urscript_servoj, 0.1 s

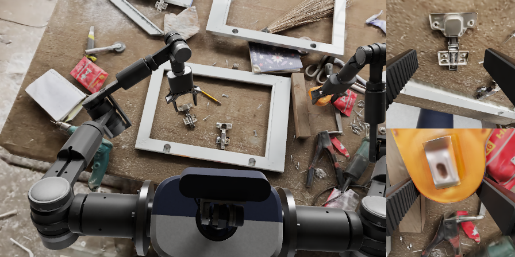R joints -49 59 79 -92 39 127 4, 503 -429 87, -2 0 -100, 15 -99 0, 66. L joints -141 -94 148 -71 -61 105 -85, 456 108 58, -32 -13 -94, 39 -92 -1, 73. Camera -41 46 1296, 31 2 -95, 6 -100 0
servoj([-0.8637, 1.0300, 1.3764, -1.5972, 0.6803, 2.2084, 0.0764]) # right
rq_move(29) # right
servoj([-2.4568, -1.6382, 2.5788, -1.2351, -1.0582, 1.8397, -1.4813]) # left
rq_move(6) # left

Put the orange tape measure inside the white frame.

servoj([-0.8055, 1.0266, 1.3783, -1.6056, 0.6933, 2.2589, 0.0912]) # right
rq_move(52) # right
servoj([-2.4572, -1.6414, 2.5799, -1.2358, -1.0586, 1.8401, -1.4821]) # left
rq_move(0) # left
